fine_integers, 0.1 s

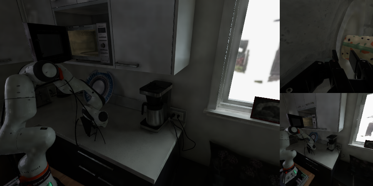R 520 162 30, 33 79 -52, 20 48 85, 27. Camera -235 -739 710, 82 45 -36, 47 -88 -2
51974,16194,3048,5037,25335,14190,2671

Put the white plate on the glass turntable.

52740,16401,1876,4993,25422,14033,2634
